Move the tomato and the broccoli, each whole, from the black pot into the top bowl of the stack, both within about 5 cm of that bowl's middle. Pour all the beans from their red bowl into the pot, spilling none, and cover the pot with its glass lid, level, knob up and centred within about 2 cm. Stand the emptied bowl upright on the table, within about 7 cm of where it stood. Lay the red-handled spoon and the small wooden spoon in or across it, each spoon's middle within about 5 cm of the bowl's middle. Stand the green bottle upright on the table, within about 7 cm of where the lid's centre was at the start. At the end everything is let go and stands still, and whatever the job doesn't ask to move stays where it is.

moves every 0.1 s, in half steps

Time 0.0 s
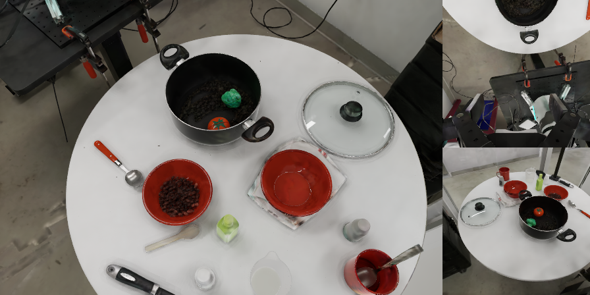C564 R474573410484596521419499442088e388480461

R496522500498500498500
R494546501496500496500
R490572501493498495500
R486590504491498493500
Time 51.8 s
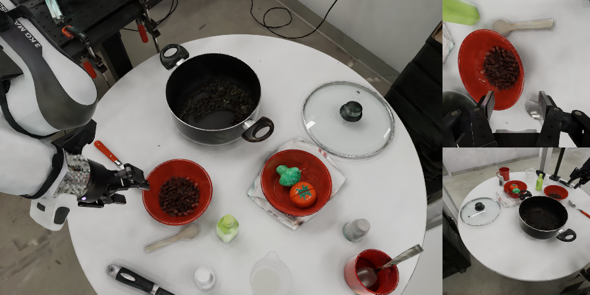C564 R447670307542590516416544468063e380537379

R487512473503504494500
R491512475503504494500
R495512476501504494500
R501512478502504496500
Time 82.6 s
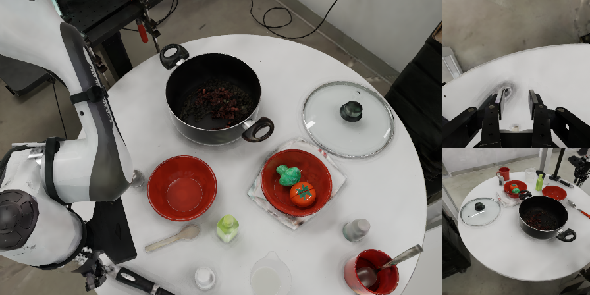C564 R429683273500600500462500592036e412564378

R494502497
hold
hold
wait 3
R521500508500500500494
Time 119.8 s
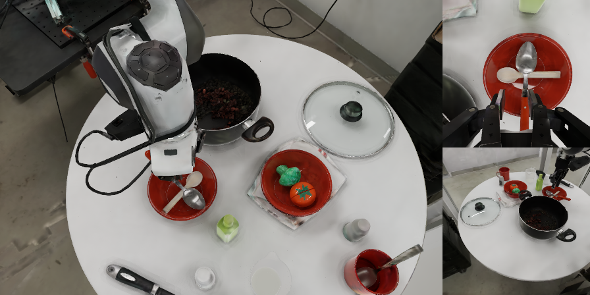C564 R474665319501600501436501423035e419525390

R580462547495494493500
R559484535495496495500
R562490531495496493500
R566490527493496493500
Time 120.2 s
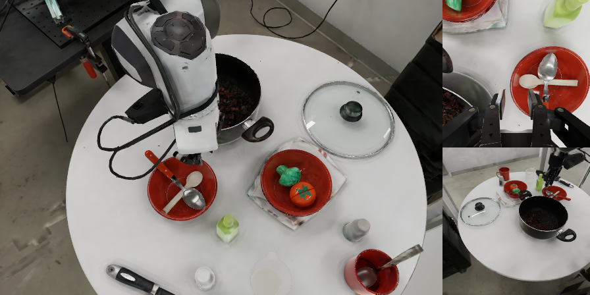C564 R485661325504600499439502420035e422522393

R578486529493496491500
R561488523493498493500
R565488525493498493500
R570490526493496493500
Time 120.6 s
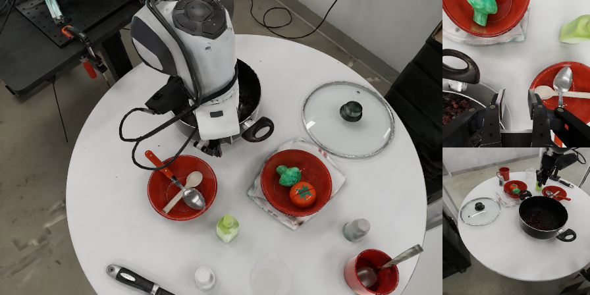C564 R495659330509600496442502419035e425521395

R580490529493496491500
R563494521493498493500
R567496522493496493500
R573500522493496491500
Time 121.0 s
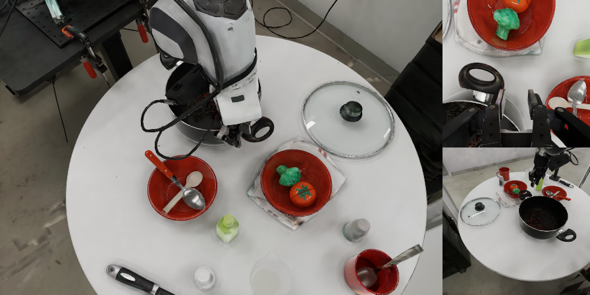C564 R505658335513599494445503417035e428521397

R583502524491496491500
R567504518493498493500
R573512518493496493500
R578518515491496491500
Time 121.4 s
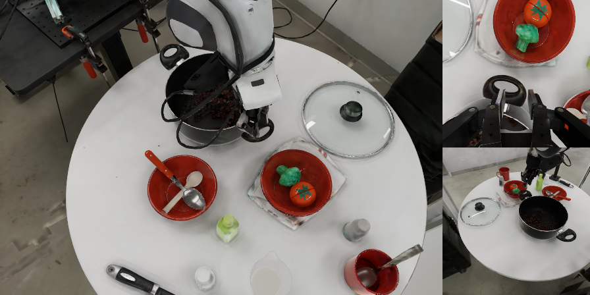C564 R515656340517598493447503415035e432521400

R590522516491494489500
R575524507491496493500
R579528507491496493500
R583530506489496491500
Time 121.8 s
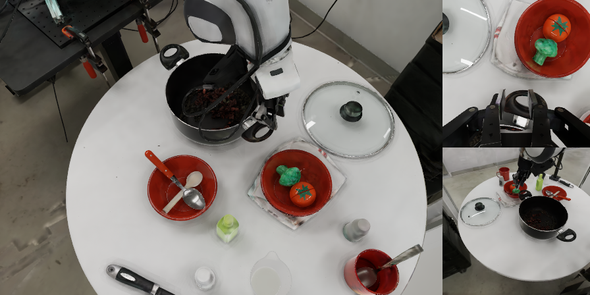C564 R526657345522597491450503413035e436524401

R594534509489494489500
R575532503489496493500
R579536505489496493500
R585536504489496491500
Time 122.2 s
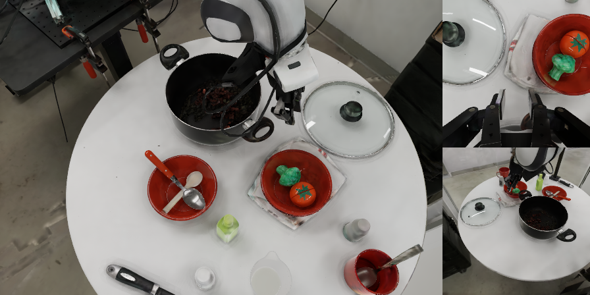C564 R536659349527596489453503412035e441528403

R591538505489494491500
R577536501489496493500
R570536500489496493500
R562534495489496493500
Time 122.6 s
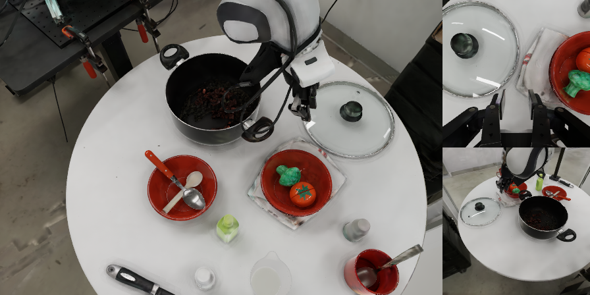C564 R546661353531594488456503410035e445533404

R558530493491496493500
R552528494491498495500
R545526493492498497500
R541526491492500497500
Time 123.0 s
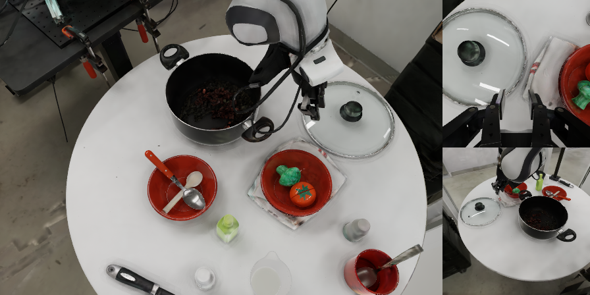C564 R551663355533593487458502409035e448537405

R537524492492500497500
R535524490494500497500
R533524490494498497500
R531522490494498497500
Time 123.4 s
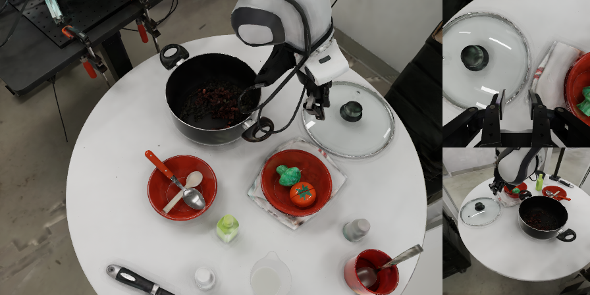C564 R554664355534593486458502409035e449539406

R527522491494500497500
R523520491494500499500
R519518490494500499500
R517516488494500499500
